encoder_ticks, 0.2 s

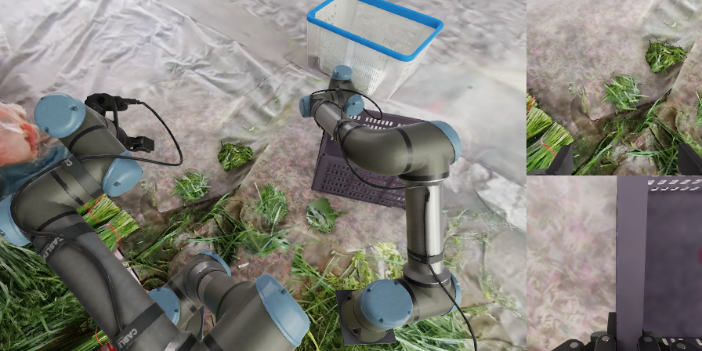R joints -79 -133 -71 -67 92 28, 752 -287 242, -1 1 -100, -30 -95 -1, 14. L joints -46 -54 -109 -85 72 42, 376 365 616, 49 2 -87, -1 -100 -2, 88. Camera -144 24 1237, 56 -1 -83, -4 -100 -1
1145,534,1239,1282,3099,2365,14,1530,1432,803,1084,2870,2520,88

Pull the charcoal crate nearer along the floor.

1151,530,1249,1280,3101,2371,0,1530,1432,803,1084,2870,2520,88
